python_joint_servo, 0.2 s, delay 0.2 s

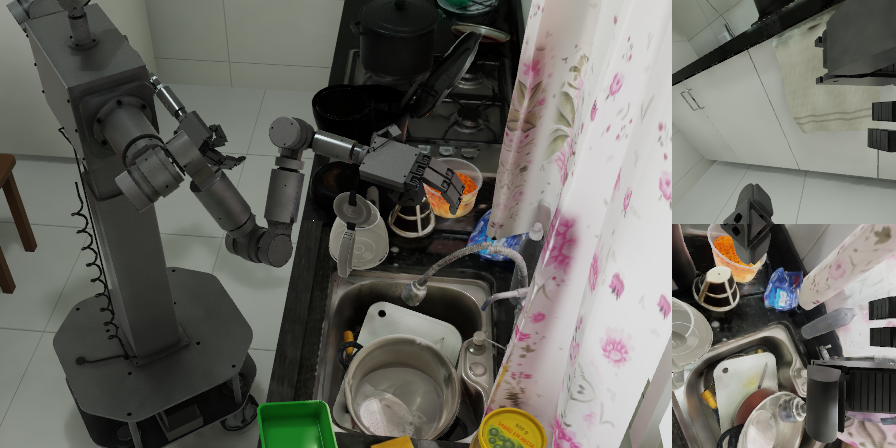R joints -67 78 -114 128 113 97 55, 521 -581 319, 51 9 -86, -3 100 8, 123, tips -60 -28 152, -102 -168 146, -78 -190 142, -5 -90 64. L joints -108 -70 -151 3 -32 -80 53, 448 389 -170, 81 35 -47, 35 -93 -9, 122, tips -62 50 146, -92 188 127, -71 214 122, -11 105 32. Torso joints 139. Base. Head -40 50. Camera -358 -1686 1516, 37 63 -68, 86 -51 0
right.servo_j([-1.177, 1.356, -1.991, 2.230, 1.973, 1.700, 0.958])
right.gripper.move(0.123)
right.move_thumb(-0.060, -0.028, 0.152)
right.move_index(-0.102, -0.168, 0.146)
right.move_middle(-0.078, -0.190, 0.142)
right.move_ring(-0.005, -0.090, 0.064)
left.servo_j([-1.876, -1.221, -2.641, 0.047, -0.550, -1.392, 0.926])
left.gripper.move(0.122)
left.move_thumb(-0.062, 0.050, 0.146)
left.move_index(-0.092, 0.188, 0.127)
left.move_middle(-0.071, 0.214, 0.122)
left.move_ring(-0.011, 0.105, 0.032)
torso.move(0.139)
base.move(0.000, 0.000, 0.000)
head.move(-0.695, 0.872)

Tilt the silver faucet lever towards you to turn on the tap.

right.servo_j([-1.196, 1.332, -1.930, 2.179, 2.051, 1.644, 1.001])
right.move_middle(-0.079, -0.190, 0.142)
left.gripper.move(0.124)
left.move_thumb(-0.061, 0.050, 0.146)
